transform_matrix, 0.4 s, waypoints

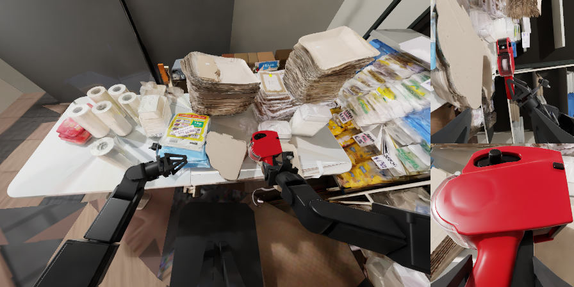R 404 -209 173, 81 10 -58, 12 -99 0, 52. L 404 148 199, 41 -90 -11, -9 -17 98, 56. Base. Camera 218 24 652, 51 0 -86, 1 -100 1
right matrix: 0.579 0.124 0.806 0.404 0.076 -0.992 0.098 -0.209 0.812 0.004 -0.584 0.173; gripper: 0.052
left matrix: 0.906 -0.095 0.412 0.404 0.394 -0.167 -0.904 0.148 0.154 0.981 -0.114 0.199; gripper: 0.056
base: 0.000 0.000 0.000

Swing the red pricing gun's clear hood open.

right matrix: 0.527 0.444 0.725 0.409 0.252 -0.896 0.366 -0.117 0.812 -0.010 -0.584 0.177; gripper: 0.012
left matrix: 0.951 -0.021 0.308 0.418 0.307 -0.020 -0.951 0.104 0.026 1.000 -0.012 0.184; gripper: 0.057
